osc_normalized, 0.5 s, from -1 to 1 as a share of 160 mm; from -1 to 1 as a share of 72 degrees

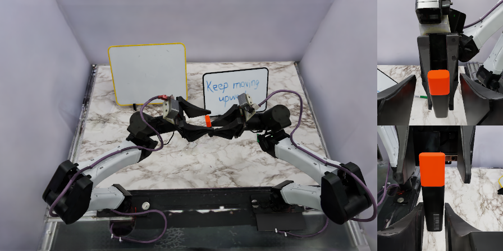R 194 -38 293, -7 99 13, 100 7 -1, 24. L 195 -17 342, 6 -95 31, -100 -6 1, 58. Camera -175 50 956, 50 -1 -87, -2 -100 0

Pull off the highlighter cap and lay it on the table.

[0.003, -0.001, -0.001, 0.000, 0.001, -0.003, 0.99, 0.001, 0.003, 0.001, 0.002, 0.003, 0.002, 0.61]
